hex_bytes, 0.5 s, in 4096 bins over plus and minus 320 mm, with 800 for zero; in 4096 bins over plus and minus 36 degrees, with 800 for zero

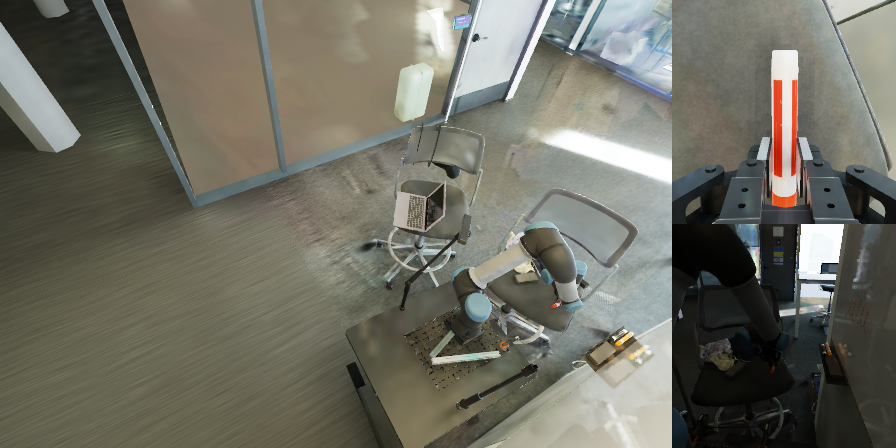R 1230 1713 838, 13 98 -17, 36 -21 -91, 15. Camera 1730, 0 78 63, 100 0 0

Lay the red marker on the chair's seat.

7F97F486B8067EF7E6FEF
